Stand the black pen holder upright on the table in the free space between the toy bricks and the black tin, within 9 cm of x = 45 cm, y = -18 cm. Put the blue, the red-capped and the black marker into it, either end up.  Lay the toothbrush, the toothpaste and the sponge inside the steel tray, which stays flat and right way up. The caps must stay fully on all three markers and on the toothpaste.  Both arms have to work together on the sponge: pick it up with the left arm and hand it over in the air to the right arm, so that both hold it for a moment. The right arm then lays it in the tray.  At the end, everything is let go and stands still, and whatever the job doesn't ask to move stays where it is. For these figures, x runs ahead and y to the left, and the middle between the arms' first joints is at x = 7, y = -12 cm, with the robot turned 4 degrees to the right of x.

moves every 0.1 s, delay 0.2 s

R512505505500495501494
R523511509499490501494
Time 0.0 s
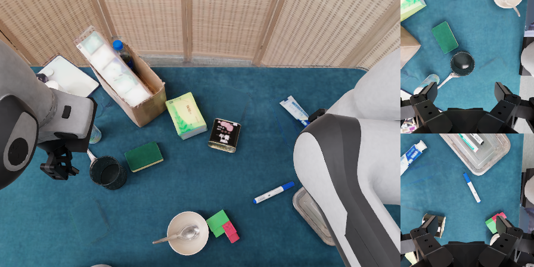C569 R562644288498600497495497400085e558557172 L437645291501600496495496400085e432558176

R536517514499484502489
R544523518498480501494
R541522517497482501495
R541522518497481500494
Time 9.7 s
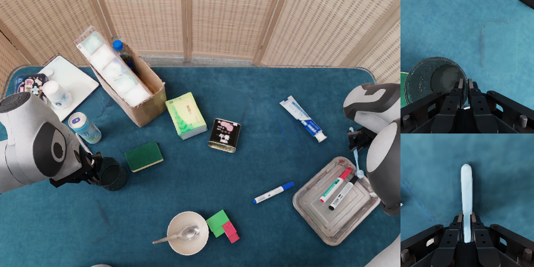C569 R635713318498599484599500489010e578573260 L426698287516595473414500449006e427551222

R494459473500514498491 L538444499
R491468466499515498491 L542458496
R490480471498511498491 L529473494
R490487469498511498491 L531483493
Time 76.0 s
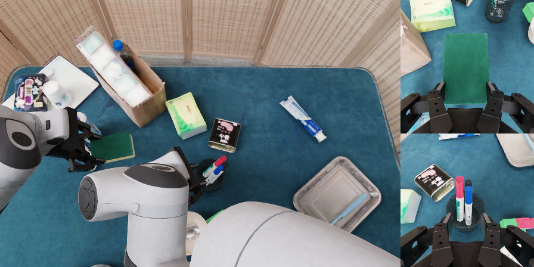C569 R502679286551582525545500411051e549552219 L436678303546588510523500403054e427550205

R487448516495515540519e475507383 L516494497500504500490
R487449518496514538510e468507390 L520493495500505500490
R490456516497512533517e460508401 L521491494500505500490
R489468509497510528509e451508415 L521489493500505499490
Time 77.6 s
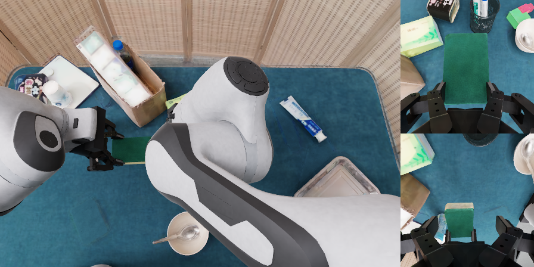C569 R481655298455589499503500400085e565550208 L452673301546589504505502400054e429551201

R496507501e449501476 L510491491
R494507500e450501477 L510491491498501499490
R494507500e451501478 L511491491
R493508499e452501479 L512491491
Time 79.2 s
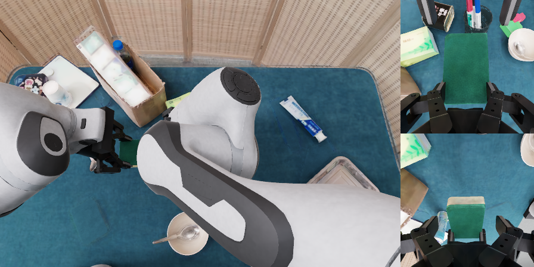C569 R477660298454589499502500400085e561550211 L458670298548588501503500400054e429551197

Re460501473 L498501501
Re459501473 L498501501
Re459501473 L498501501
Re459501473 L498501501
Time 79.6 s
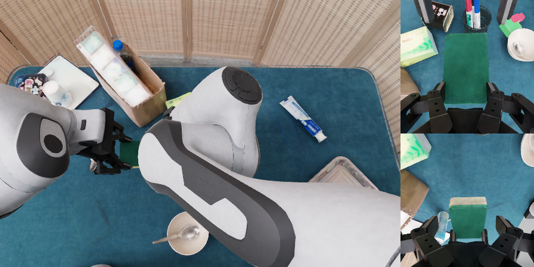C569 R478660299454589499502500400085e561550211 L458670298548588501503500400054e429551196

Re459501473 L499501501
Re459501473
Re459501473
R496507499
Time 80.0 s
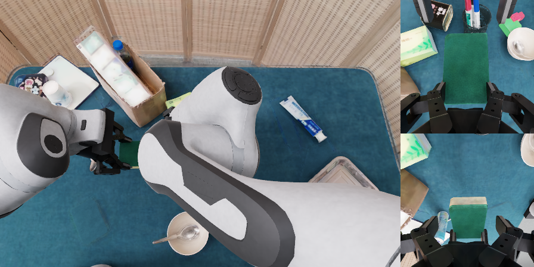C569 R477660299454589499502500400085e561550211 L457670298547588501503500400054e429551196

R492514498500499501500
R490519498
R492519499
R494519502e492502517
R494516503e494502517
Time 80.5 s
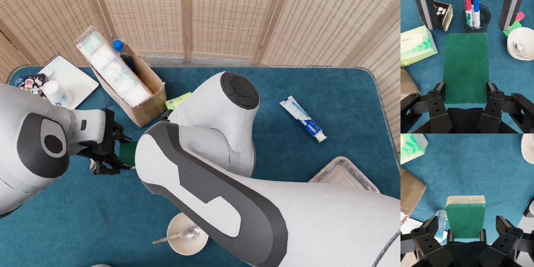C569 R475663297452588499502500400085e560550213 L457670298547588501503500400054e429551196

R494514503
R494512502
R496509503
R496509504
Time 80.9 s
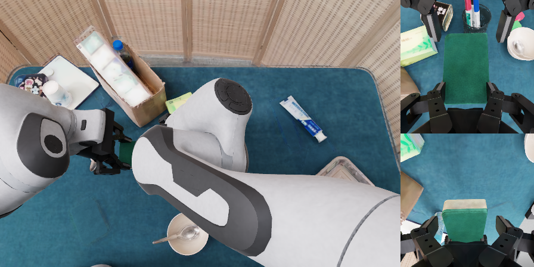C569 R474667297452588498502499400085e559550216 L457670298547588501503500400054e429551196

R496510504
R496509504e493502510
R496508504e494502510
R497505504
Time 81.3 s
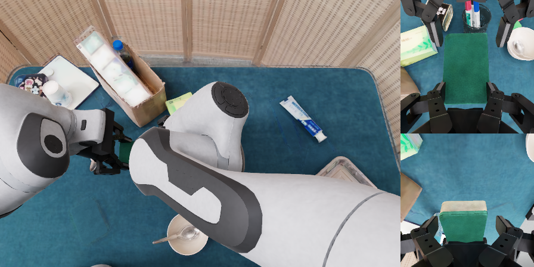C569 R473669297452588498502499400085e558551217 L457670298547588501503500400054e429551196

R498503504
R499502505
R500502505
R500502505
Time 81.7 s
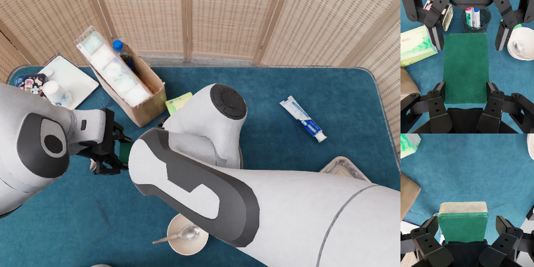C569 R472670297452588498502499400085e557551219 L457670298547588501503500400054e429551196

R499502504501499498460
R499502503500499498460
R500501502500499499460
R500501500500499499460
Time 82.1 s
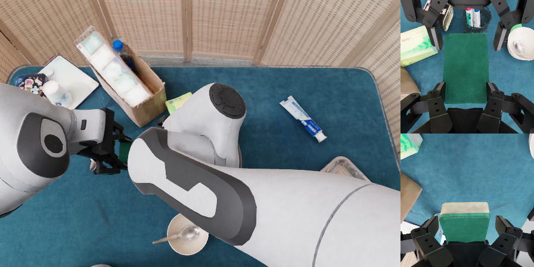C569 R472670298452588499502500400069e557551219 L457670298547588501503500400054e429551197

R501501498500499499460
R501500497499499499460
R501500497499499499460
R501500497
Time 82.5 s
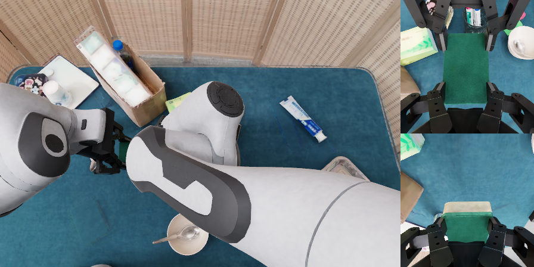C569 R472670298453588499502500400055e556551219 L457671298546589501503500400054e429551197

R501500497
R501501497
R501501497
R501501497
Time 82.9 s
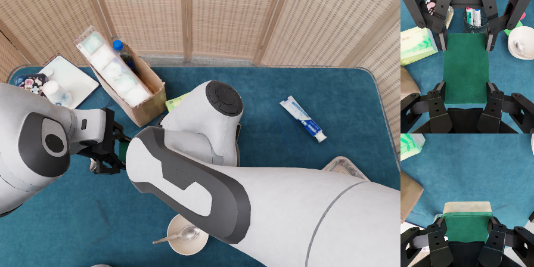C569 R472670298453589499503500400055e556551219 L457671298546589501503500400054e429551197

R501501497
R501501497
R501501498
R500500498
R500500498
hold
L500498501
L500498501
L500498501501501499531
L500498501501501499531
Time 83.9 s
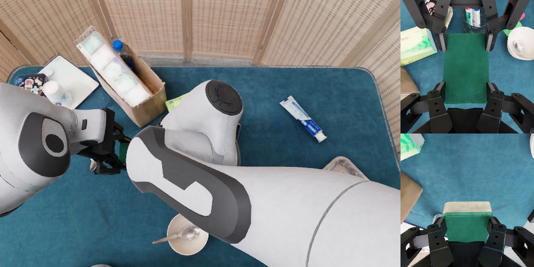C569 R472670298454589498503500400055e556551220 L457671298547588501503499400054e429551197

L500498501501501500531
L500499501501500500522
R500499503 L500500499500500500509
R500498505 L500502497
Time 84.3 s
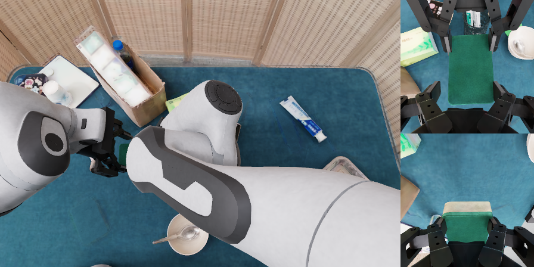C569 R472671297454589496504498400055e556551220 L457670299547588501502500400085e429551197

R500497505 L500503496
R500497505 L500503496
R500498505 L500503496
R500498504 L500503496
R500498502 L500503496
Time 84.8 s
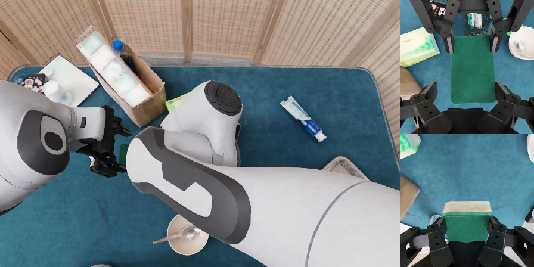C569 R472671297454589497504499400055e556551219 L457670299547588501502500400085e429551197

L500503497
L500502498
hold
L494490500
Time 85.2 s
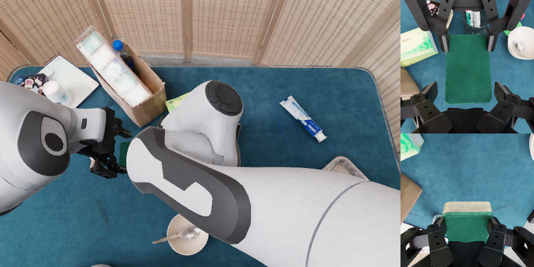C569 R472670298454589498503500400055e556551219 L457670298547588501502500400085e429551197

L488479500
R514496500 L481468499
R528492500 L474459500501500502500
R541490499 L472459500501499507500
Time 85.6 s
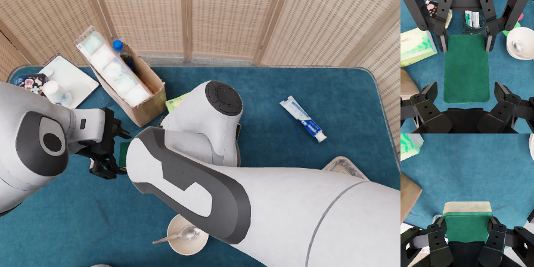C569 R473670298454589498503500400055e557551219 L456668297547588500501499400085e429552195

R549487495500498502490 L473462499500498511500
R551486490499497503490e559503482 L476467498499498514500
R538488488498496503490e549504485 L482476498499499512500
R537490486497495503490 L482479498499499514500
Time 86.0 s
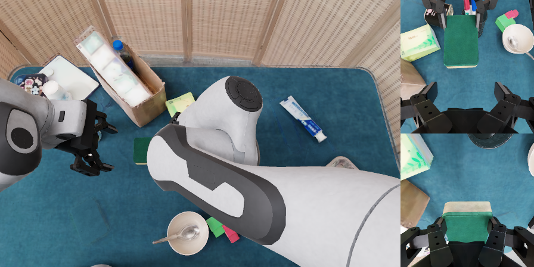C569 R485668301456590500503502400055e564551217 L449658297542591501501500400085e430554188

R538493485497494502490 L479479498499499516500
R544495486498493501490 L476477497499498518500
R535497488499494501490 L480479498500498515500
R537497487499493502490 L479477498500498515500
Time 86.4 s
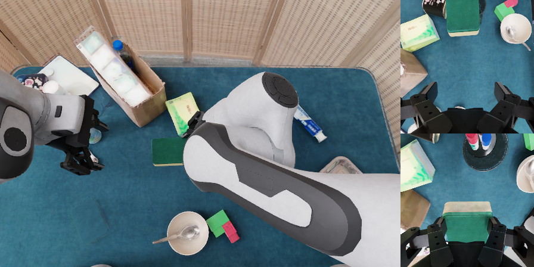C569 R495666299455589498506501400055e575552213 L446654297532595500500500400085e432555183

R539498486499492502490 L477477497500498516500
R545498485499491502490e537512478 L474475497499498518500
R536498487500492503490e532511482 L479478498500497515500
R536498486500492504490 L479477498500497514500
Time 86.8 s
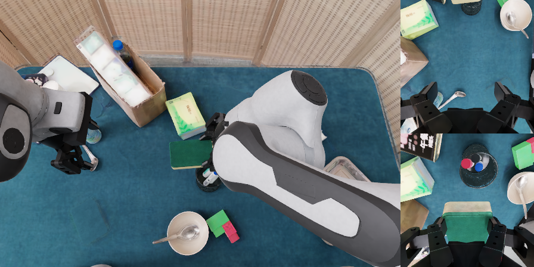C569 R509665297456590495510500401055e582554207 L440649296518598500500500400085e435556180

R537500484500491504490 L477477497500497513500
R543501484499491503490 L474475496500498513500
R534501486499492503490 L478478497500498511500
R535502487500492503490 L484483498500498508500
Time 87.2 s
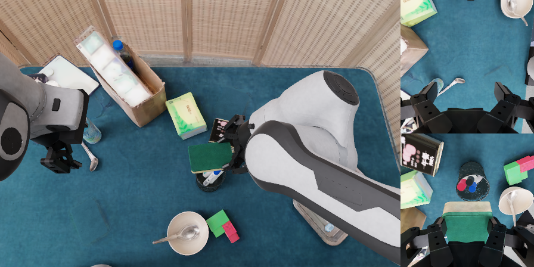C569 R521665295456589493515500401055e589556201 L435644295507600500500500400085e437557177

R537504488500491502490 L489488499500497506500
R542505487500491502490 L492492499500497505500
R534504489500492503490e519511487 L492493500500497505500
R535505490500492503490e519511488 L492493500500498505500
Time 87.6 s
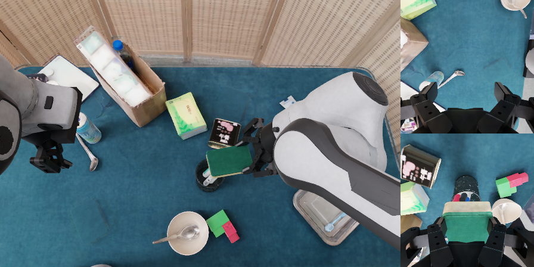C569 R532666293457590491520499402055e592558197 L433642295504600500500500400085e438558176

R536505490500491503490 L492493500500498505500
R541506490500491503490 L494493500500498504500
R533504492500492503490 L497494500
R536504494500492503490 L499497500
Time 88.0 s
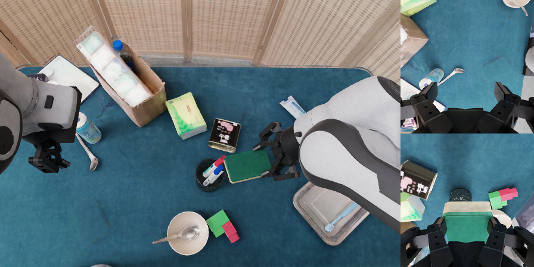C569 R544668291457590489525500403055e595560194 L432641295501600500501500400085e438558176

R538506494499491503490 L500499499
R544508495499491502490
R536507496499492502490
R538508496499492501490e507503504
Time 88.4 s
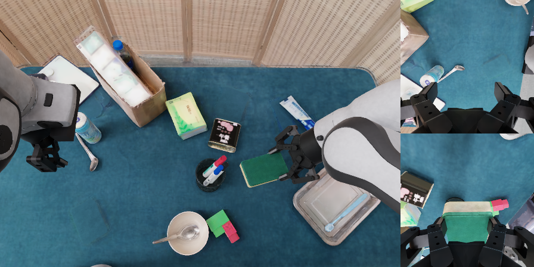C569 R555670290456589487529500404055e597561192 L431640295500600500502500400085e439558176

R541510496499491501490e506502507
R546512496499490501490
R536510497499492501490
R537511498498491500490
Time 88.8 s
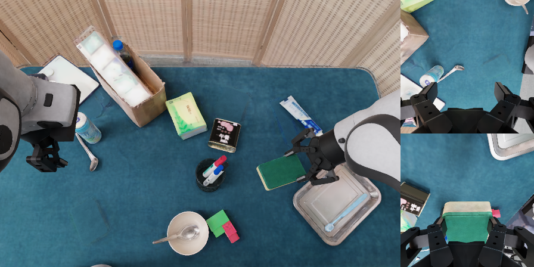C569 R566672289456589485533501406055e598562192 L431640295500600500502500400085e439558176

R539513498498490499490
R545515498498489499490
R538513498498491499490
R540512498497491499490
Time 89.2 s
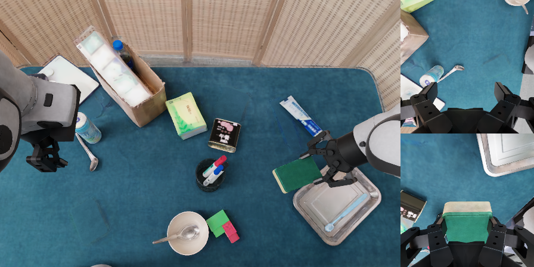C569 R577675289455588484538503407055e600563192 L431640295500600500502500400085e439558176

R543512497497490498490
R548514497497489498490
R539511498497491498490e503499522
R540511498497491499490e504500522
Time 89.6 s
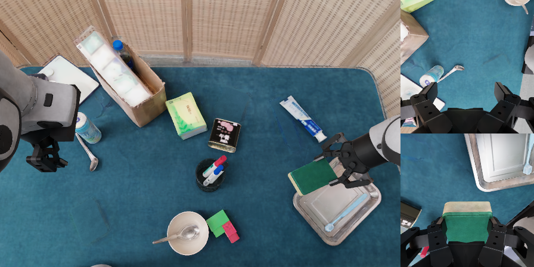C569 R589678288456588482542502409055e601563196 L431640295500600500502500400085e439558176

R542511497498490499490
R547512497498490499490
R539509496498491499490
R540510496498491500490
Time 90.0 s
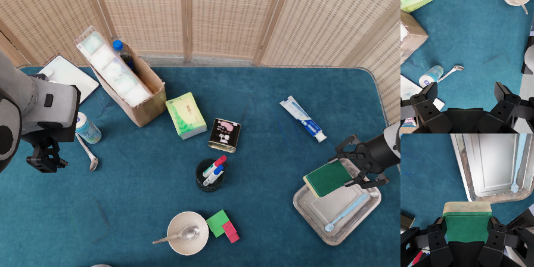C569 R598681288458589480546502411055e604564199 L431640294500600500502500400085e439558176

R541511497498490500490
R545514497498490500490
R535511498498491501490
R532516499499491502490
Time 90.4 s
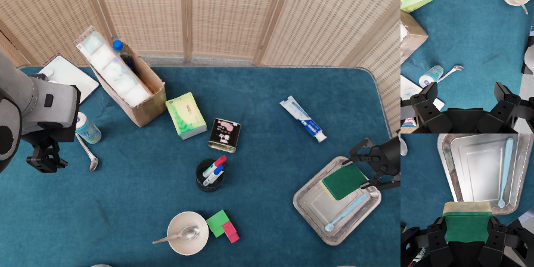C569 R612685287461589477551500414055e607566203 L431640294500600500502500400085e439558176

R531522500499491503490
R532527500499491503490
R526524501499492504490e525522513
R517526502500494505490
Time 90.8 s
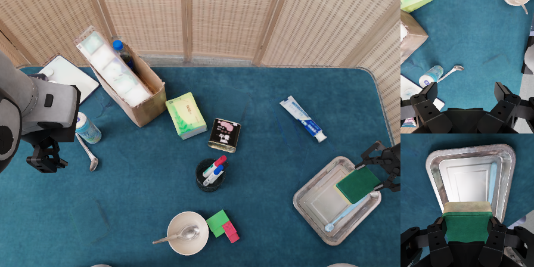C569 R623690286465590474556498417055e611569206 L431640294500600500502500400085e439558176

R510525502500494504490
R507525501500495503490
R505523502500495503490
R505520503500496502490
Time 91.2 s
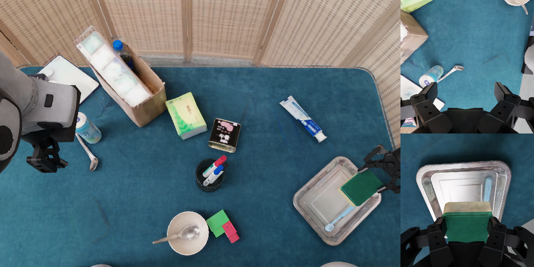C569 R627696286463589473558499418055e616573208 L431640294500600500502500400085e439558176

R505518504500496502490
R506516504500496502490
R506515504501497501490
R506515503501497501490
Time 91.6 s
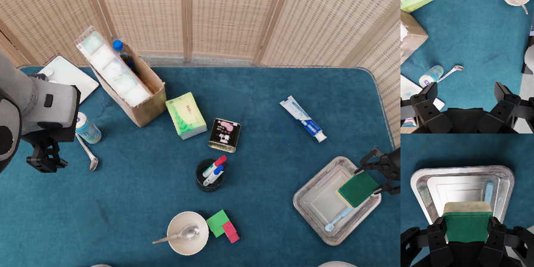C569 R627701285463588472559499419055e619577209 L431640294500600500502500400085e439558176

R505515503500497501490
R505513502500497501490
R504510503500497501490
R504508503500497501490
